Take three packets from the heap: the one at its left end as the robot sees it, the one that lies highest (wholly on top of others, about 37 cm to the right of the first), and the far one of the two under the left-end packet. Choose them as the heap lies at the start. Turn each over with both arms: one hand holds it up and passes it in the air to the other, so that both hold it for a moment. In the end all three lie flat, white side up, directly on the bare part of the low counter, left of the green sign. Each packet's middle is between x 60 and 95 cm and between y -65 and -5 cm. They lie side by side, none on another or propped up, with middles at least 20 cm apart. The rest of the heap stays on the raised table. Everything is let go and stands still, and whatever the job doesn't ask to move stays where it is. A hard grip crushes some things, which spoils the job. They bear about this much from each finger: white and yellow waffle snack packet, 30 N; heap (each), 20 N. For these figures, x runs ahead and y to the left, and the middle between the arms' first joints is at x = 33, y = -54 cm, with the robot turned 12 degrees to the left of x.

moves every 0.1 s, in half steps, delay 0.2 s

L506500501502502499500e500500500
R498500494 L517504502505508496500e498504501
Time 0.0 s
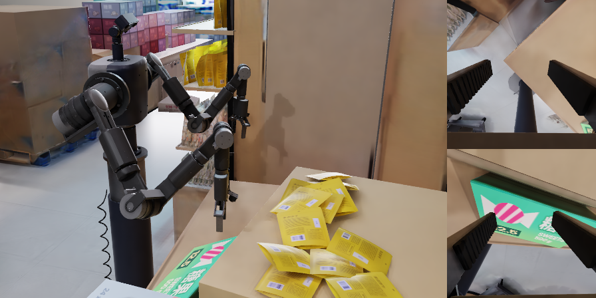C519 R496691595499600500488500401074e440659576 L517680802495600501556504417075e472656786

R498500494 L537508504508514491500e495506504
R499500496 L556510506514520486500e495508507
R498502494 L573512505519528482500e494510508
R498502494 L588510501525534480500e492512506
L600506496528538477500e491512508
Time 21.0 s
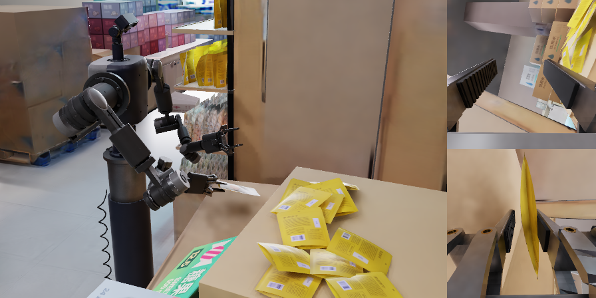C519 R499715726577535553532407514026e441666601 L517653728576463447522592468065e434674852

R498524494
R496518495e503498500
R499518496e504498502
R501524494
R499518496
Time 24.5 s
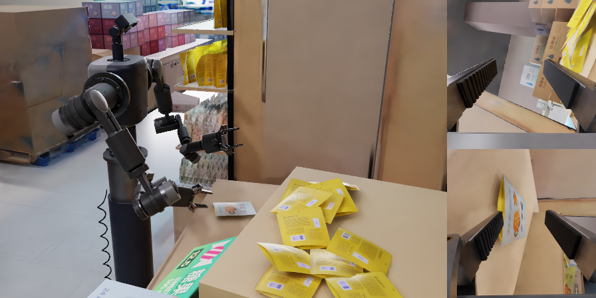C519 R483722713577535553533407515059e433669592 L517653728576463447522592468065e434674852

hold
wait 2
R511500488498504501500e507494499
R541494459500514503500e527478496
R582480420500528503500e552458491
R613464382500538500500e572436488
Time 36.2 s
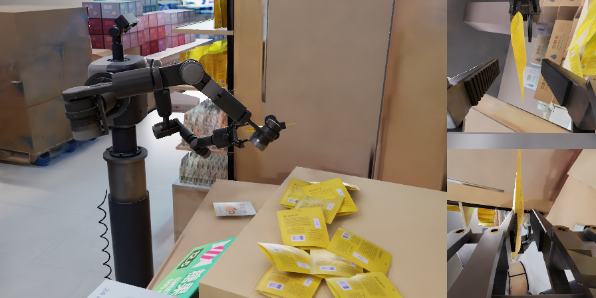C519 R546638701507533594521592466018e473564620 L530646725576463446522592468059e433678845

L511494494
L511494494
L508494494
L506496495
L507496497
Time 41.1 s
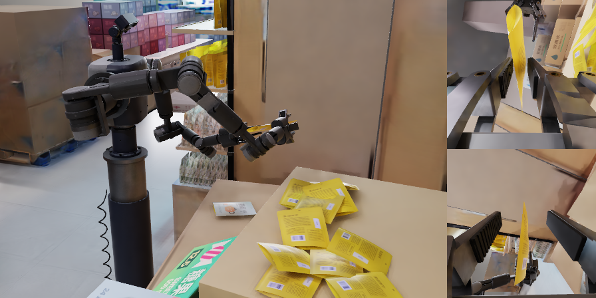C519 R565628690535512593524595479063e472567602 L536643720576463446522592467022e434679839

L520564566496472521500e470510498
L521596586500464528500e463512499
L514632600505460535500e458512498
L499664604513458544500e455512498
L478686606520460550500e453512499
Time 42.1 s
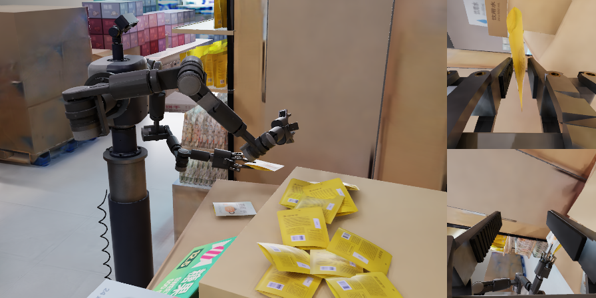C519 R565628690535512593524595479063e472567602 L534705766597522503478597492022e418684838

L480528511505498509500e493502498
L496506501
hold
hold
hold
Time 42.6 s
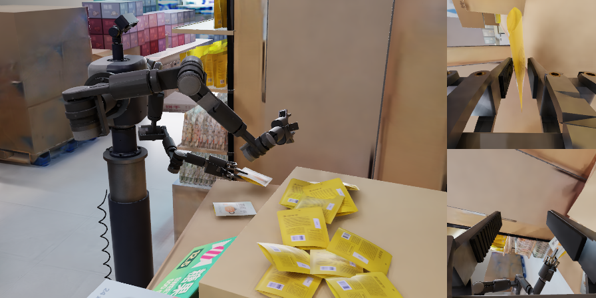C519 R565628690535512593524595479063e472567602 L526719771593535509465594498022e414685837

L500510497
L499522493
L499528493e462512472
L499528493e452514467
L496526501
L498516501
L500512500500498500523e479504484
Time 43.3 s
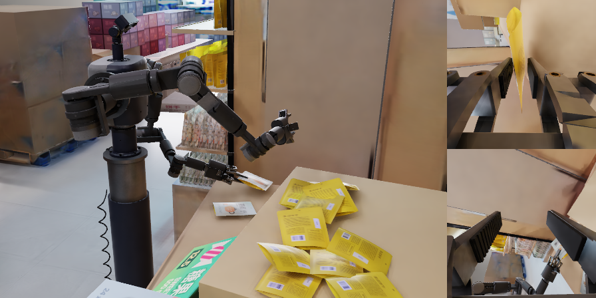C519 R565628690535512593524595479063e472567602 L526724769593535509465594499022e409686833

L500512500500498500523e474506480
L490518500498500501517
L483520498
L479520499
L477518498e469502487
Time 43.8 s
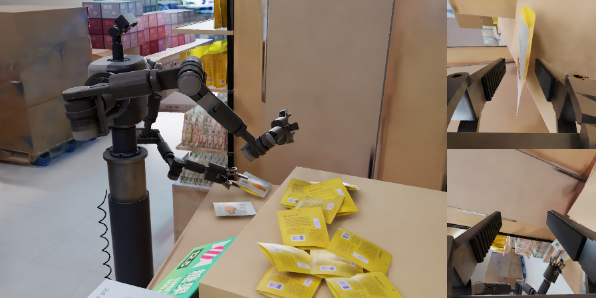C519 R565628690535512593524595479063e472567602 L525727769593535509465594498043e405687831

L475514497e465502485
L472514500
L472508497
L472504497
L480502498
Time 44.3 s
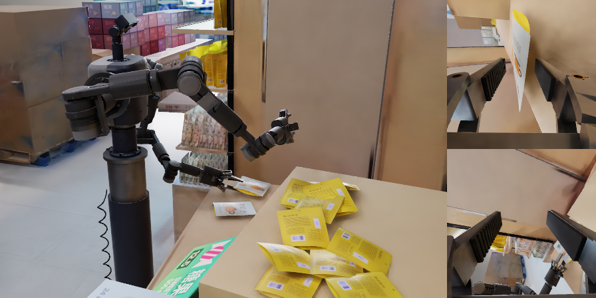C519 R565628690535512593524595479063e472567602 L519731769593535509465594498043e399687830

L483500498e474500490
L482498500e470500488
L482500500
L483492498
L480482498
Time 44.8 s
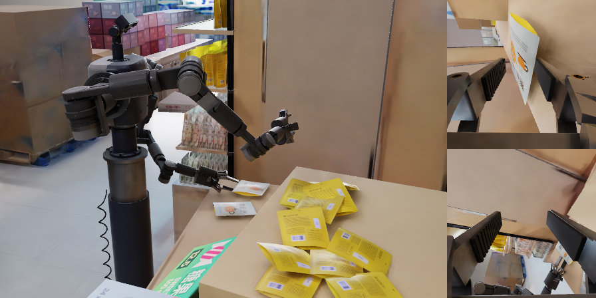C519 R565628690535512593524595479063e472567602 L514731768593535509465594498043e393687829

L486488499
L493486498
L494478499e480498491
L494472499e478498489
L494474502
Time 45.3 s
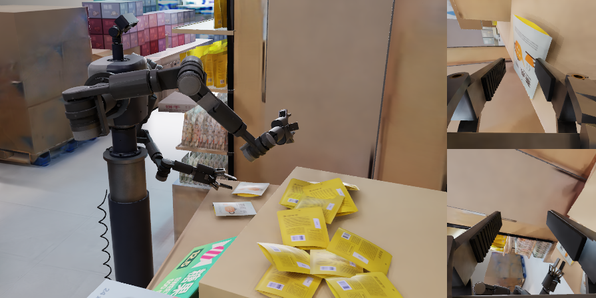C519 R565628690535512593524595479063e472567602 L511727768593535509465594498043e390687829

L497484500
L499496498
hold
hold
hold
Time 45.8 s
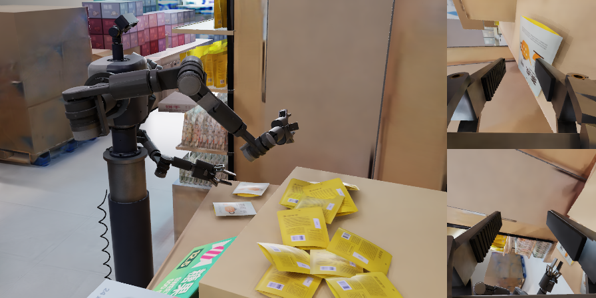C519 R565628690535512593524595479063e472567602 L510722768593535509465594498043e387686828

L507500497e508502494
L530498486498500501500e527508486
L560494469497502505500e556512477
L589484451494504505500e584516467
L611468433491508505500e605512461
L624454417489512506500e624506456
L631434401488516504500e637496450
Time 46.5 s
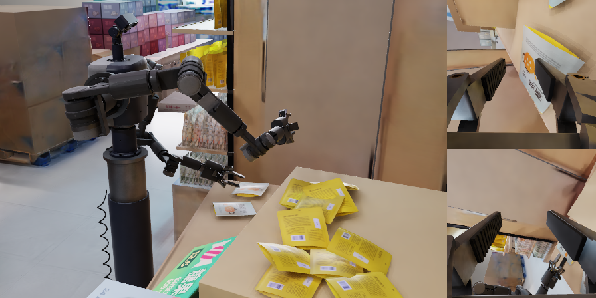C519 R565628690535512593524595479063e472567602 L520723762592539507461592496043e397688824

L630416387490520503500e643484448
L622398377488522502500e644472445
L608382373489524499500e639460446
L591378377490524498500e627452451
L571382388493524498500e610448454
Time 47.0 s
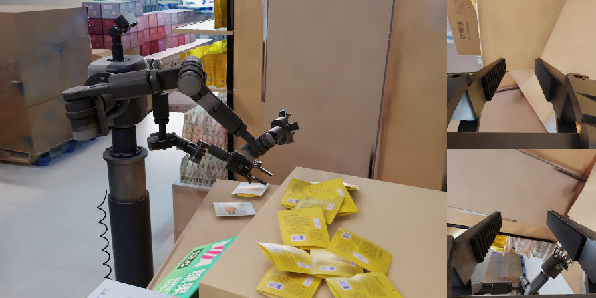C519 R565628690535512593524595479063e472567602 L553706733588546486453588496043e433685811

L554392405495522497500e591452462
L537412428495516497500e565460473
L520446458497510497500e540474483
L509476482e516488492
L502496496
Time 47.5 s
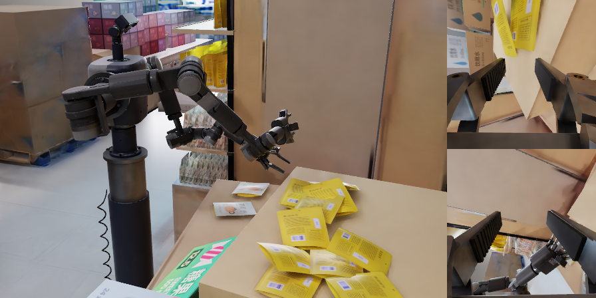C519 R565628690535512593524595479063e472567602 L566683710584544469453589500043e456675802

hold
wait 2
L508500491e506496495
L526500469497506500500e518486488
L546498442495512497500e532474482
L563498428492514496500e542464476
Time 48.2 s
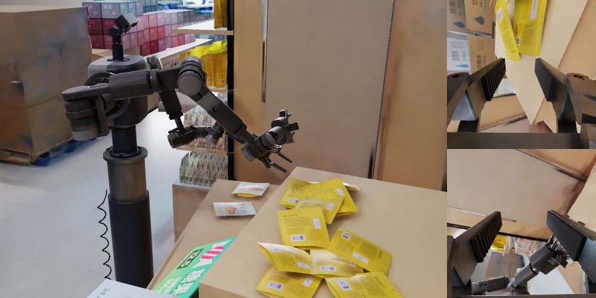C519 R565628690535512593524595479063e472567602 L568680705583543466454589501043e459672800

L572496423490516498500e548456471
L573492431489514496500e548452471
L564490443489512499500e543454473
L550492457492510499500e534462478
L532488476494506499500e521476485
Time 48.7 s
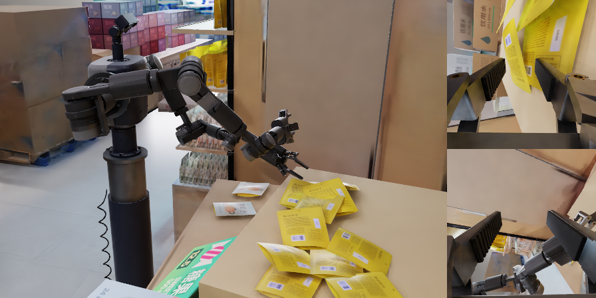C519 R565628690535512593524595479063e472567602 L582680688579538452456590499043e468664795

L515496493e509490495
L504498499
hold
hold
hold
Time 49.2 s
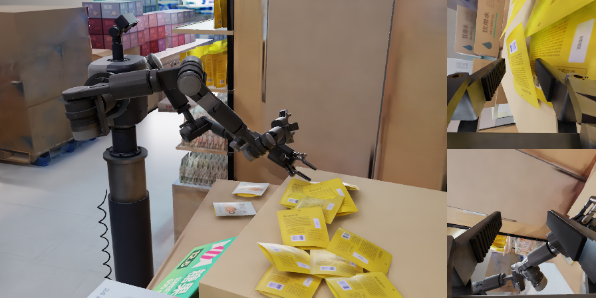C519 R565628690535512593524595479063e472567602 L589679682576536446456590498043e473659791

L509508498
L518516493
L516514492
L517508489
L520506486
L517504489
L516504487e517478489
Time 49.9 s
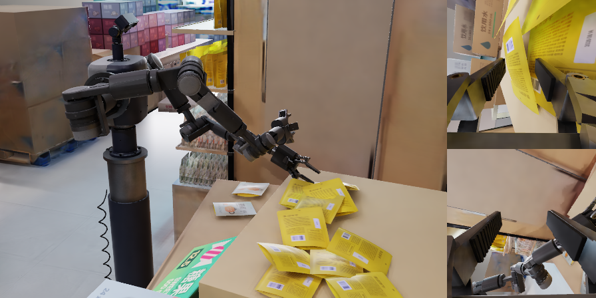C519 R565628690535512593524595479063e472567602 L592682680576536446456590498043e473658788

L519506485e519474485
L517502489
L517500489
L521502485
L514502489
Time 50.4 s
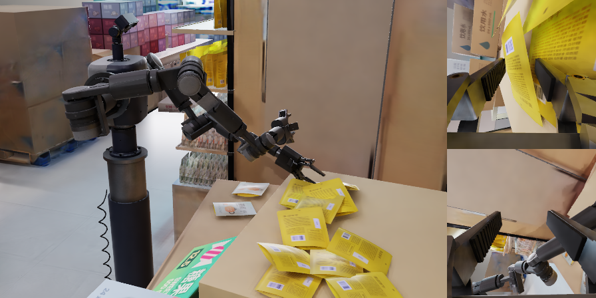C519 R565628690535512593524595479063e472567602 L597684677576536446456590498043e476652783

L513498487
L519500485e516468479
L516496487496500495491e507482484
L509490495497500490491
L499490498494500492483
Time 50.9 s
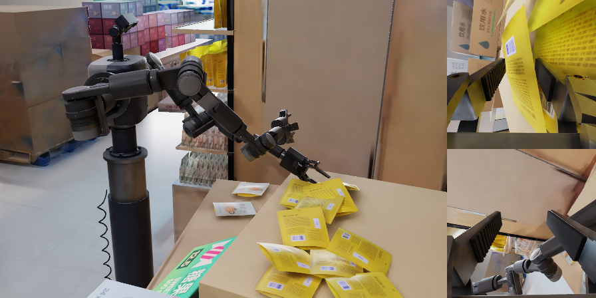C519 R565628690535512593524595479063e472567602 L602684674577535446457590496042e478648778

L496494501493500495491
L498488501497500493494
L500482500497500490500
L496488501497500493485e487514500
L491498502495498497485e489514506
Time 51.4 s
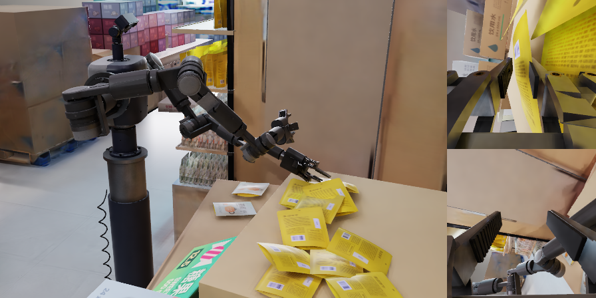C519 R565628690535512593524595479063e472567602 L602680674579526444465593494023e474651775

L495492507499500493491
L499486508499502493500
L503488516501502489500
L505490525504502486500
L501498517502500493500e497510513
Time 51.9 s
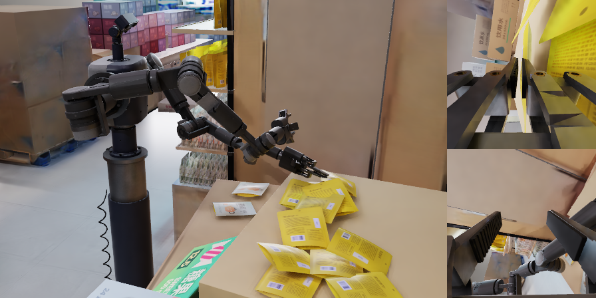C519 R565628690535512593524595479063e472567602 L601677675580520443471596493005e470655775

L503496516501500494500e515504534
L500494518505502491500
L503490523504500492500
L501486520501500494500e514502540
L502484522e518502545
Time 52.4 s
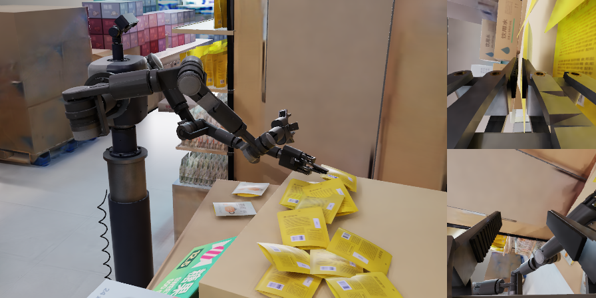C519 R565628690535512593524595479063e472567602 L602675679581515443478597495005e469658778

L500492516
L499486511500500497500
L497480513499500496500
L497476513
L496476511497500497500e522490539
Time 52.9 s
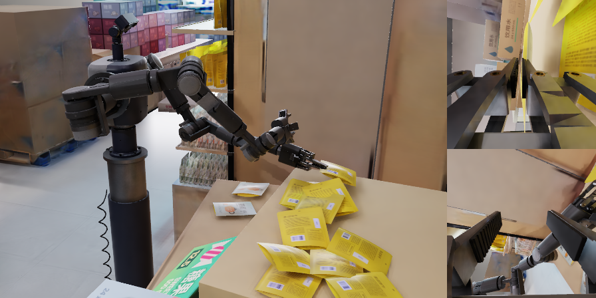C519 R565628690535512593524595479063e472567602 L602672682581513443480598494005e471658785

L497486505
L501496504
hold
hold
L500496510500500497500e502500512
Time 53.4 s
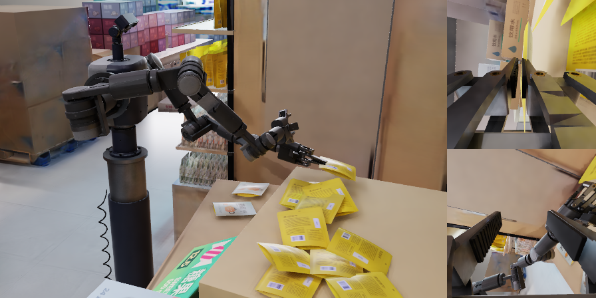C519 R565628690535512593524595479063e472567602 L601667685581511443482598492005e474658791

L498484535502496490500e499510534
L491470564503492482500e491520562
L473458584501492476500e483528586
L451450594500494472500e475530608
L423442596496496470500e469526621
L396438585493500469500e463518626
